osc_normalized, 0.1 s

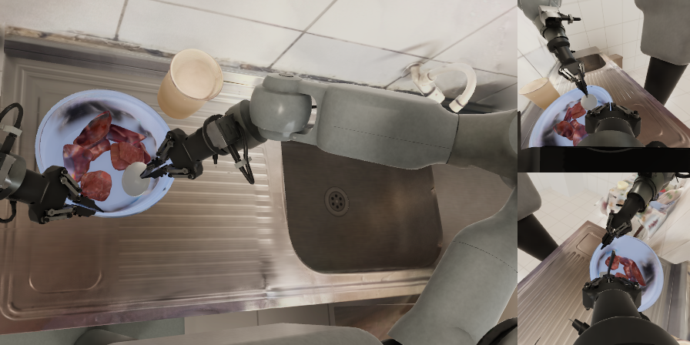R 354 15 214, -17 47 -86, 85 51 11, 5. L 285 95 209, -16 -81 -57, -95 29 -14, 5. Camera 139 213 1020, 25 -46 -85, -7 -89 46

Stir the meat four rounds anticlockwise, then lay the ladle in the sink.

[0.001, 0.000, -0.003, -0.018, -0.010, 0.011, 1.00, 0.000, 0.000, 0.000, 0.000, 0.000, 0.000, 1.00]
